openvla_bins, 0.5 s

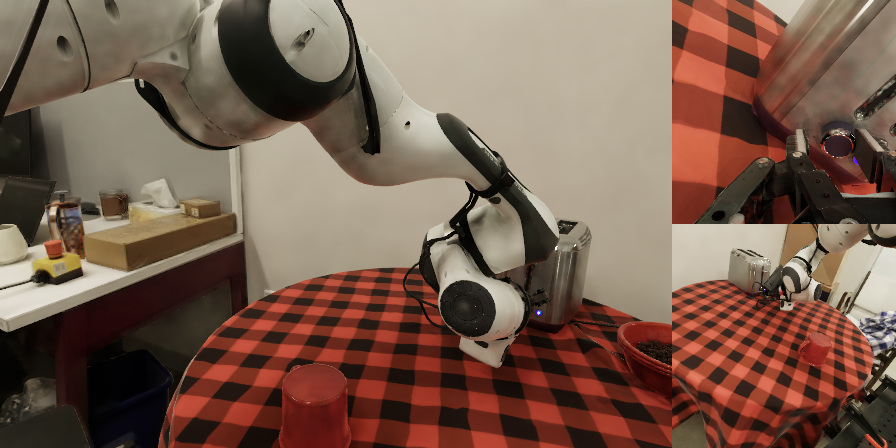R 359 166 757, 57 17 80, 76 -46 -45, 39. Camera 384, 1 -97 -24

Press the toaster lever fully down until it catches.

115 119 109 135 125 136 112
